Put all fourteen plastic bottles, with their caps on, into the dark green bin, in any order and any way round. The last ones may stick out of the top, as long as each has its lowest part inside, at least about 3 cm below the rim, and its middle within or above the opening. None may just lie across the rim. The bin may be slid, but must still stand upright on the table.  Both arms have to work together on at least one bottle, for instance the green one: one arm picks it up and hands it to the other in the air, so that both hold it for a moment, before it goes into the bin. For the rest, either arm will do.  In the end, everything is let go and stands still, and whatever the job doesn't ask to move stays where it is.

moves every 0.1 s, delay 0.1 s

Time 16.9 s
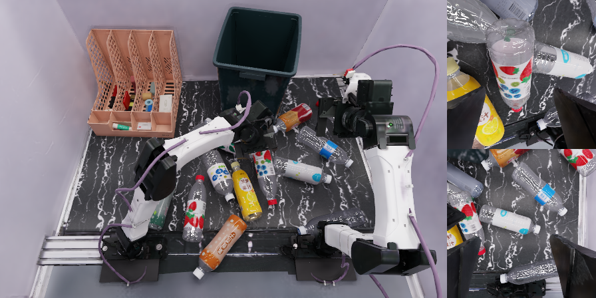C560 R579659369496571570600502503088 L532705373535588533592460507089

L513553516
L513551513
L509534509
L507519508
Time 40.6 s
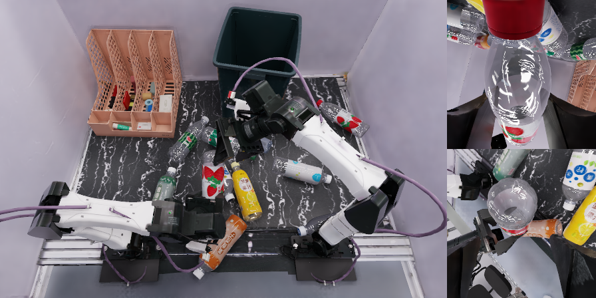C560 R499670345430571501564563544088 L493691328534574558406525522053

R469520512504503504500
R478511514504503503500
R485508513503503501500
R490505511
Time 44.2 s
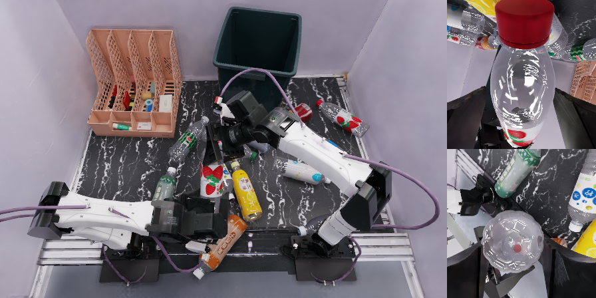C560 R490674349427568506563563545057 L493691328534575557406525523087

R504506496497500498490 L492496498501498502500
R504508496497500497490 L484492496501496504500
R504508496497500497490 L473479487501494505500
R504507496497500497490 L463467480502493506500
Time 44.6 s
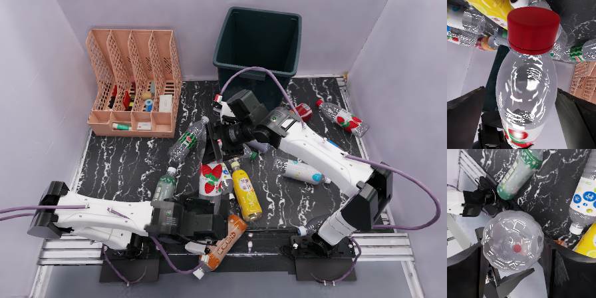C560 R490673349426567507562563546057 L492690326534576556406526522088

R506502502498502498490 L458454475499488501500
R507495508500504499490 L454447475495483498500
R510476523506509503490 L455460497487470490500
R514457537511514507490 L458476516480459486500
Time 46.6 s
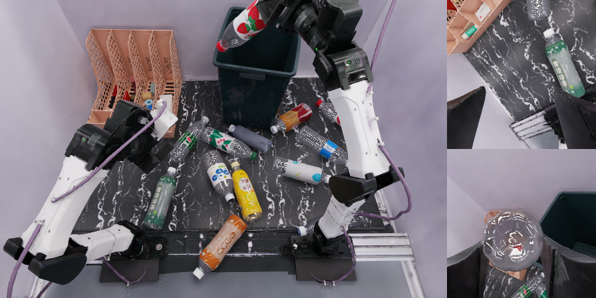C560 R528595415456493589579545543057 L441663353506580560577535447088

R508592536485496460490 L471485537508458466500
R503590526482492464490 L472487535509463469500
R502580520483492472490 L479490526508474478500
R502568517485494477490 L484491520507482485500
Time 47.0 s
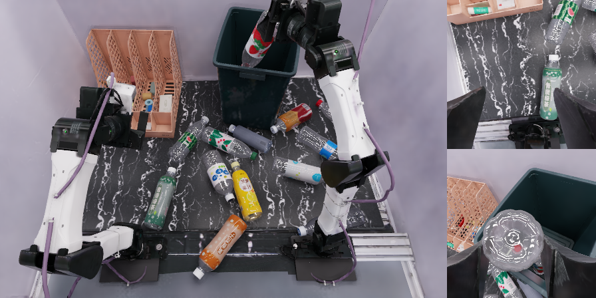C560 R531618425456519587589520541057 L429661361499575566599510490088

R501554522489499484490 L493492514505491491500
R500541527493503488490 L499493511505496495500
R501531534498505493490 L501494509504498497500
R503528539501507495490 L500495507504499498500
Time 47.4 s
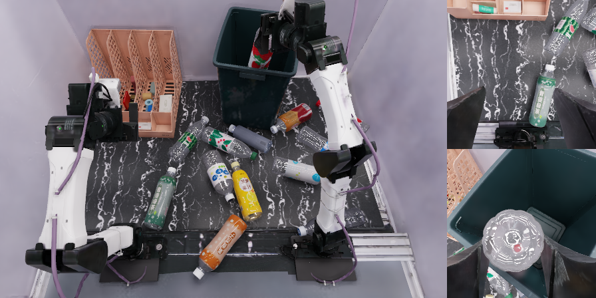C560 R530632430457535583590511542057 L426660364498574567600502502088

R507526536501507496490 L500496507503499498500
R507520534503506497490 L500496507503500499500
R505514527503505498490 L500496506503500499500
R505507521504504498490 L499497505
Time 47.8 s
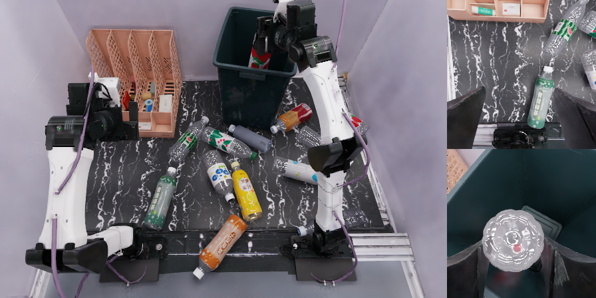C560 R530640437461539584592510538057 L427660365499573568600500502088

R505502517504503499490 L499498503
R505501515504503499490
R505502515504503499490
R505502515504503499490
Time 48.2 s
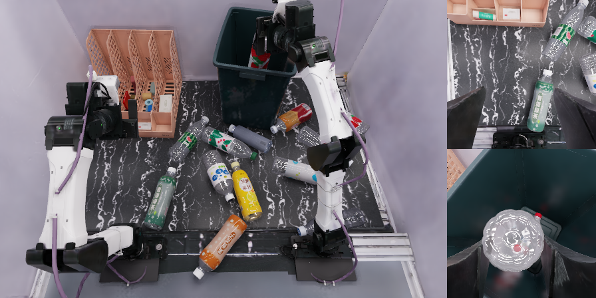C560 R530640437461538584592509538057 L426659366499572570600500502088

R505503513503502499490
R504507510
R502509506
R500507502
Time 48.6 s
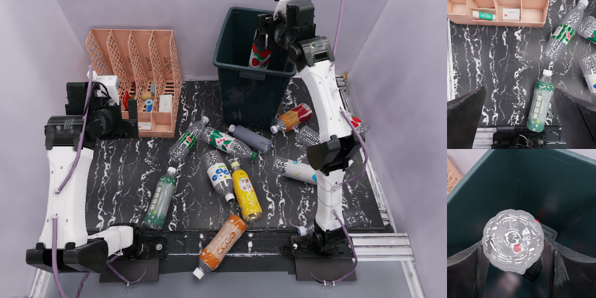C560 R532639441463534586593507537057 L426659366499572570600500502088

R499502499
R499499498
R499498498
R499498498
R499498498
R499498498
R499498498
R499498498
R499498498
R499498498
R497505503499501501490
R495511508498502501490
R494536512492503500490
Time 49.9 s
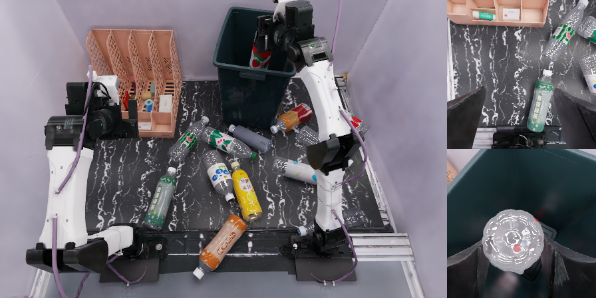C560 R532641442464536586593507536057 L426659366499572570600500502088

R494559515485505499490
R499576507477505498490
R502583497472505498490
R503564489476504499490
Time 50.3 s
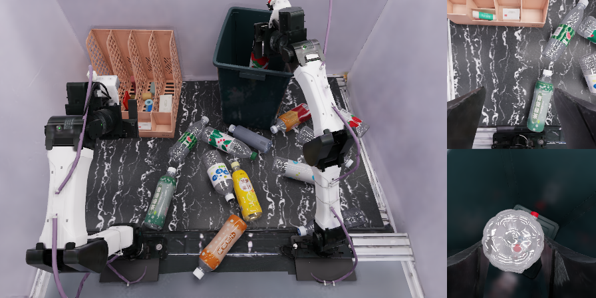C560 R531655446467546582594509533057 L426659366499572570600500502088

R504539486482504500490
R501519489489503501490
R500511492493502501490
R499508495496501501524
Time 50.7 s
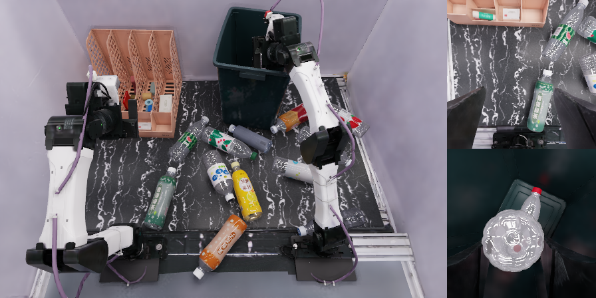C560 R532666443469559575595512529057 L426659366499572570600500502088

R499508496496501501524
R498507496496501501523
R498502497498501502500
R498502497
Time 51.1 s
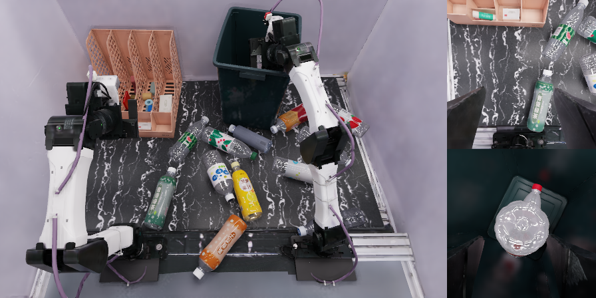C560 R532668442470560574595512529080 L426659366499572570600500502088

R499504498
R499502498
R500495499
R499492500
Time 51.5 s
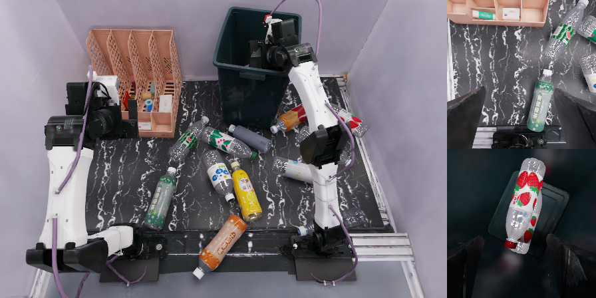C560 R532671442470563572595514527080 L426659366499572569600500502088

R500492500
R499492500
R500492500
R500493499
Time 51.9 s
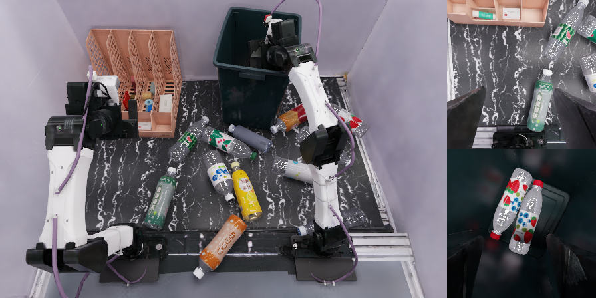C560 R532670442470562572595514527080 L426659366499572569600500502088

R500494499
R500494499
R500496499
hold
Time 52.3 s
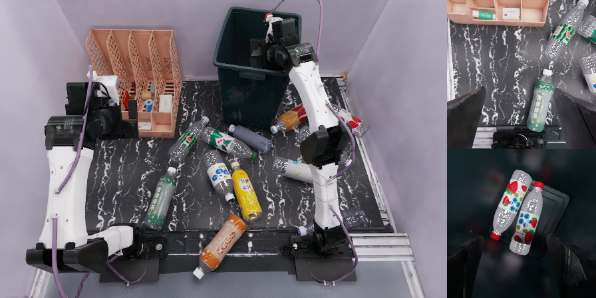C560 R532669442470561573595514528080 L426659366499572569600500502088

hold
R500504500
R500503500
R500503500
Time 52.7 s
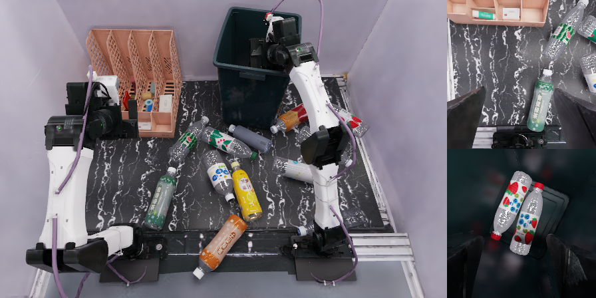C560 R532668442469561573595514528080 L426659366499572569600500502088

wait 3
R499491504503500501500
R497481507507501503500
R495460510514501506500
R494445512519501508500
R498428504522502510500
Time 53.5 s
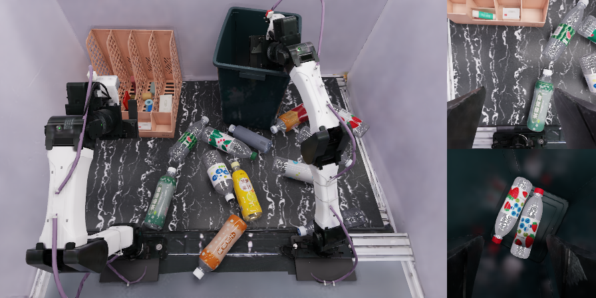C560 R531664444468555577595515528080 L426659366499572569600500502088

R501415496523503512500
R517412475518507515482
R531416459511511517482
R551447445496518520486
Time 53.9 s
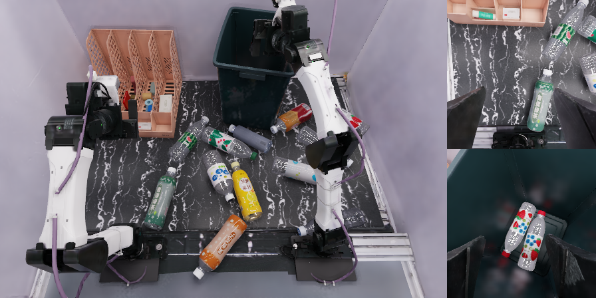C560 R532645440466540585594519529070 L426659366499572569600500502088

R566469440486524524500
R572508439475528527500
R570537441467530529500
R561556444464532530500
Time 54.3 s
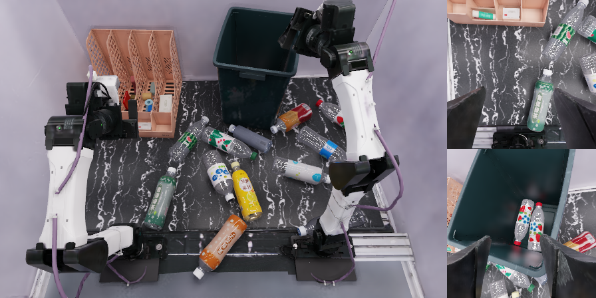C560 R552630421477537590591540507062 L426659366499572569600500502088

R555562446464533530500
R547569446464534529500
R543571445464535528500
R538575446464536526500
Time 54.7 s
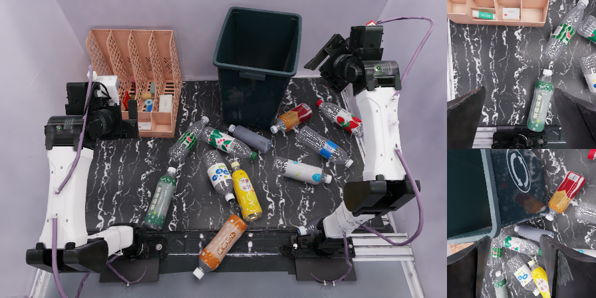C560 R571648402493563577570558459062 L426659366499572569600500502088

R534577447464536524500
R531581447464537522500
R529581447464538521500
R528580446465540519500
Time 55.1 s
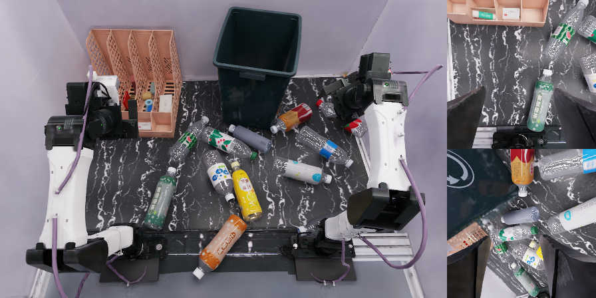C560 R581666389499582557542552426062 L426659366499572569600500502088

R528579446466541516500
R528579445467542514500
R528579445467542511500
R524576451471536508500
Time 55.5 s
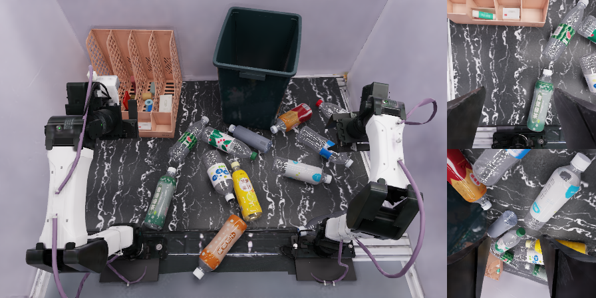C560 R588690374501596530502530405062 L426659366499572569600500502088

R520573457475530505500
R512558469481519503500
R507544478486511501500
R505527487490505500500
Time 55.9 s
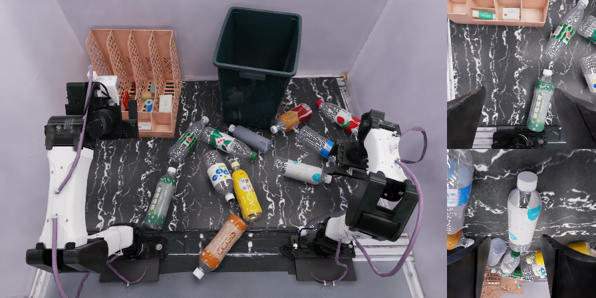C560 R592709362499600509475509404062 L426659366499572569600500502088

R505518490492503500500
R504512490492503500500
R504511489491503500500
R503511488490502501500
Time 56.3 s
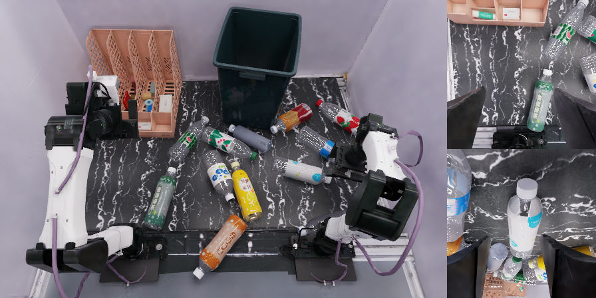C560 R593711362500599510474510404062 L426659366499572569600500502088

R502511487490502501500
R502510488491502501500
R501506490493502500500
R500502492496501500500
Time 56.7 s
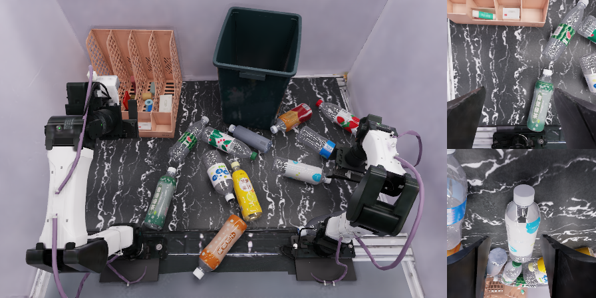C560 R594714361500600505472505404062 L426659366499572569600500502088

R499501494
R499500497
R499500498
hold
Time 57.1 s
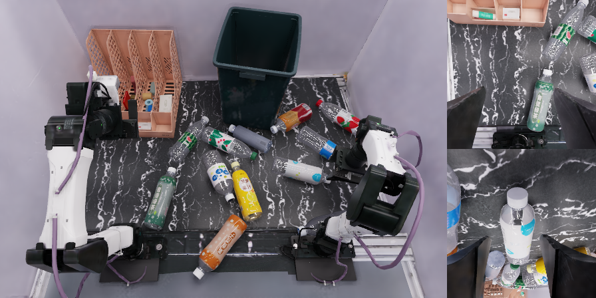C560 R594714359500600502471502404062 L426659366499572569600500502088

hold
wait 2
R500512501
R501524500500501500500
R501540501
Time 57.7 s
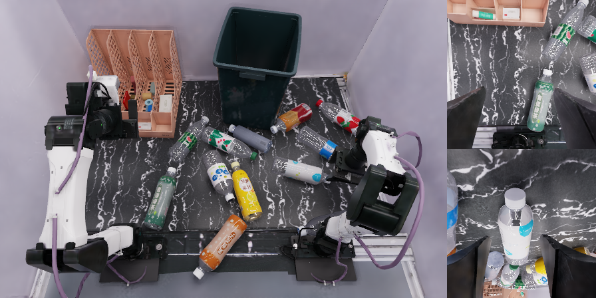C560 R593716358499600501471500404062 L426659366499572569600500502088

R503548506
R505544511504501499500
R506535515506501498500
R507519517507501497500
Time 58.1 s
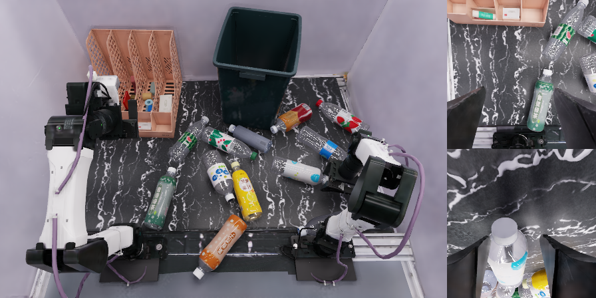C560 R592730355497600496471495405062 L426659366499572569600500502088

R506508516507500497500
R505502514505500498500
R504501510504500498500
R503501508
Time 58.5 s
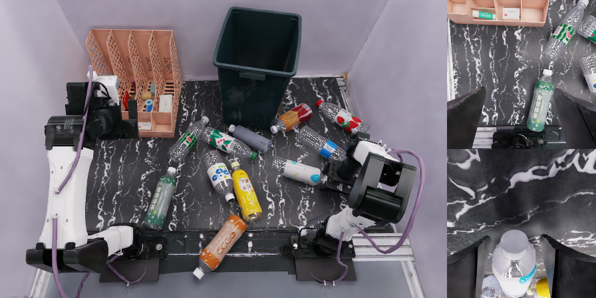C560 R593733357499600499470499405062 L426659366499572569600500502088

R502500507
R502500505
R501500503
R500500502500500500460
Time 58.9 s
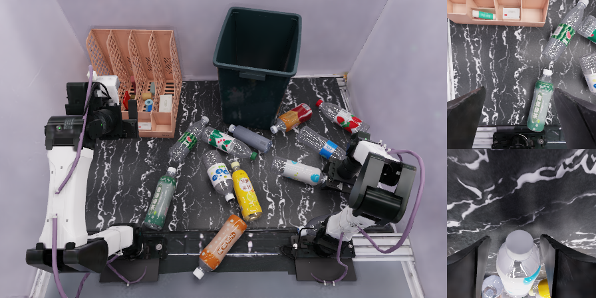C560 R594733359499600502470501405062 L426659366499572569600500502088

R500500501500500500460
R500500501500500500460
R500499501500500500471
R500499501500500500472
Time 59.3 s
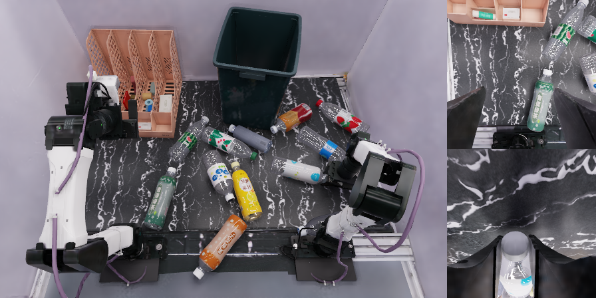C560 R594733359500600501470501405030 L426659366499572569600500502088

R500499501500500500472
R499492497498501501490
R497484494496501502490
R500463498499506502490
R502444504502510502490
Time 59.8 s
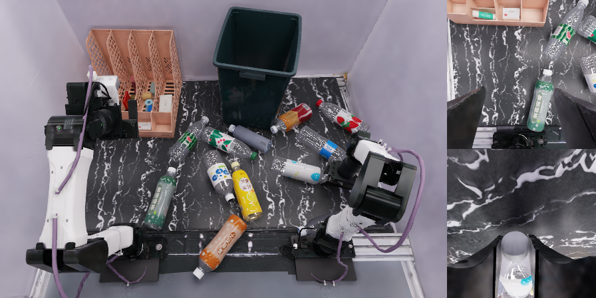C560 R594731359499600499469499405030 L426659366499572569600500502088

R511423518511520500490
R519411528518529500490
R523408533523534503490
R523410534526536506490
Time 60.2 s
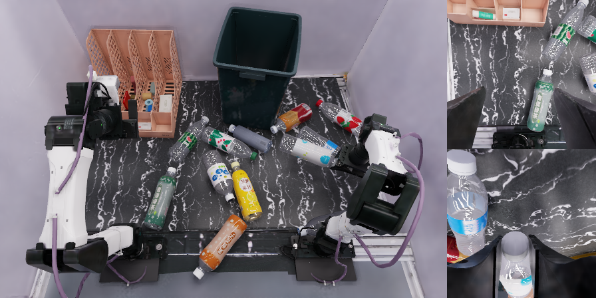C560 R600710367504599513453514413029 L426659366499572569600500502088

R521412536528532508490
R519410539531529508490
R514405543534520506490
R511401548536512504490
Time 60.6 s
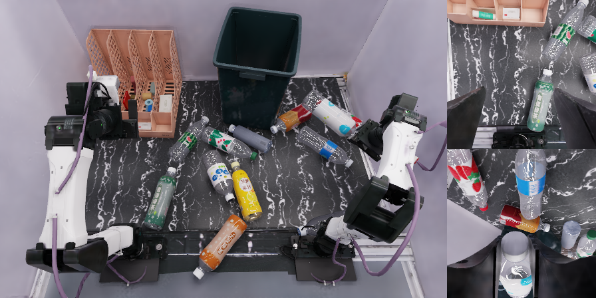C560 R608685379510593537429532438029 L426659366499572569600500502088

R499401553536500497490
R490402560536491491490
R476412565532481484490
R465419569529475479490
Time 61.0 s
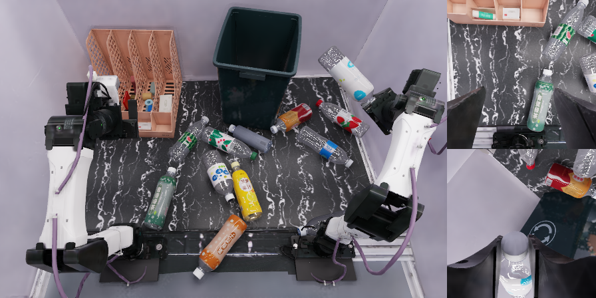C560 R609656395516574565430555454029 L426659366499572569600500502088

R457423569527473473490
R453423567528472468490
R450423564529474464490
R450422562531477463490
